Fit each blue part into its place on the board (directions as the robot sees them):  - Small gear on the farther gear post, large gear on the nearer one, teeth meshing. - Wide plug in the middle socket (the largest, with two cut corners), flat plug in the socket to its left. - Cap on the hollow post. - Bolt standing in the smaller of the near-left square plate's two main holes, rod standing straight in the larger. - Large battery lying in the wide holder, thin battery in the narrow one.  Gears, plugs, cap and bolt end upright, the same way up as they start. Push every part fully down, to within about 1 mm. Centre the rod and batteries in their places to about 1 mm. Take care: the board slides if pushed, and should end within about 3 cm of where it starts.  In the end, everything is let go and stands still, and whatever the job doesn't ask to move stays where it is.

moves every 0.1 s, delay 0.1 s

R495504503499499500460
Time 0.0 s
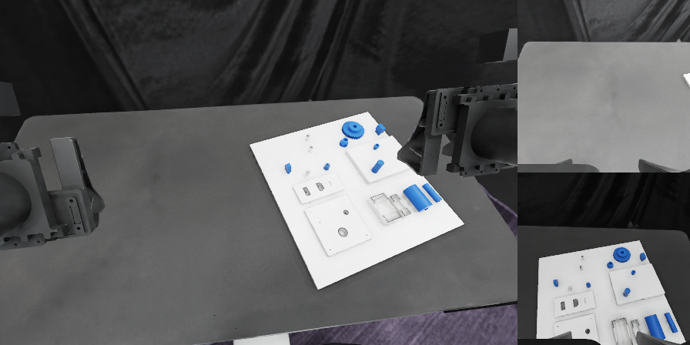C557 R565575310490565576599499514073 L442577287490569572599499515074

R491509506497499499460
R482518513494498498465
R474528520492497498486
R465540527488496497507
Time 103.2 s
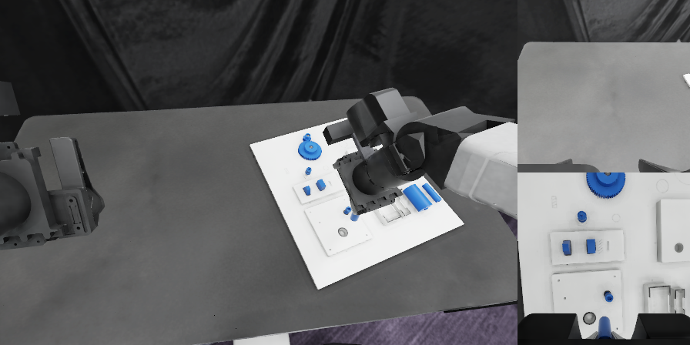C557 R553614303503595531594487531014 L442577287490569572599499515074

R493514495505499500490
R495507504506500502490
R494502508507500503490
R493497507506500502490
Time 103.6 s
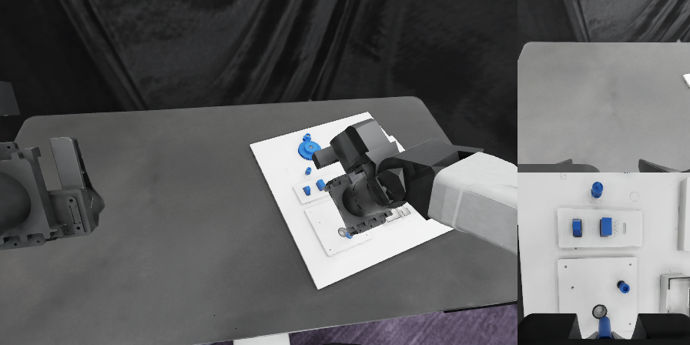C557 R551622297505595530593484534014 L442577287490569572599499515074

R494495505505499502490
R495494503504499502490
R496494502503499501490
R496494500
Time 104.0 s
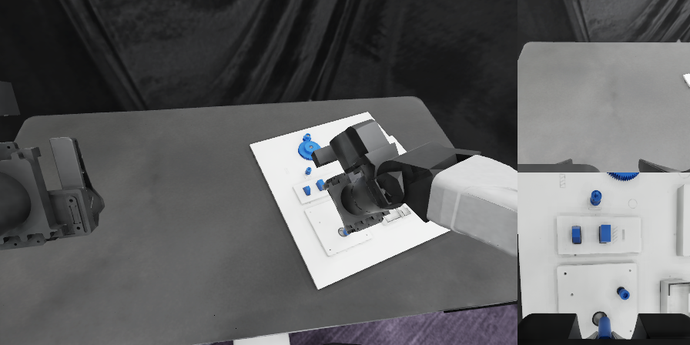C557 R551622298505594533593484533014 L442577287490569572599499515074

R496494500
R497494500
R497494500
R497494500
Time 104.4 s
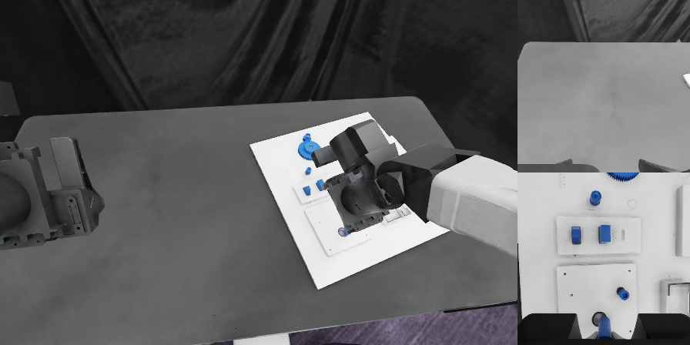C557 R551622298505594533593483533014 L442577287490569572599499515074

R498496500
R499498500
hold
hold
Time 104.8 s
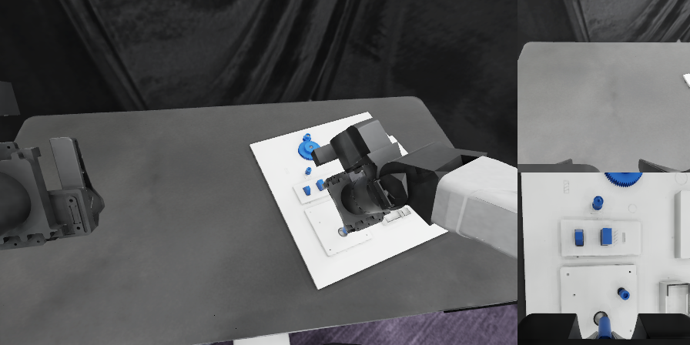C557 R550621298504594535593484534014 L442577287490569572599499515074

hold
R499503499498500501490
R498505498
R498506498497500500490
R498508498497500500490
R498509498496500500490
R498510499496499500490
R498510499496499500490
R498510499496499500490
R498510499496499500490
R498509499496499500490
R498507499
R498503500
hold
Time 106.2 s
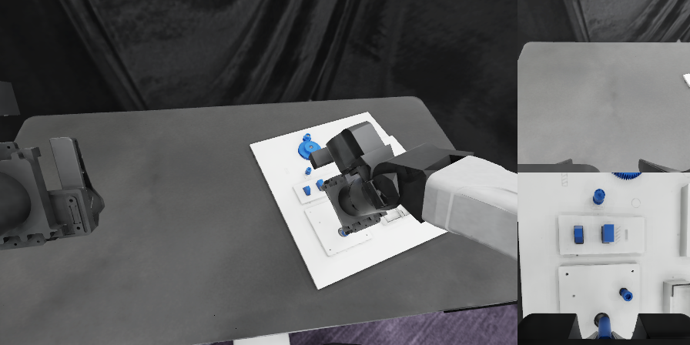C557 R550623298505595532593483534014 L442577287490569572599499515074

hold
R492501501500499505490
R484501502500498509490
R485500502500498508490
R489500501500499506490
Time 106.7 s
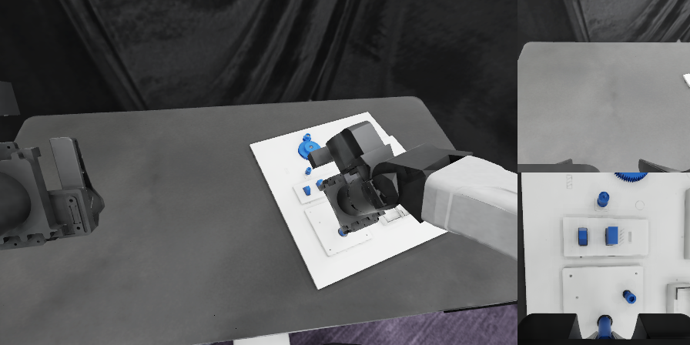C557 R549623298503595532593485535013 L442577287490569572599499515074

R495501500499499503490
R500502499499500500490
hold
hold
hold
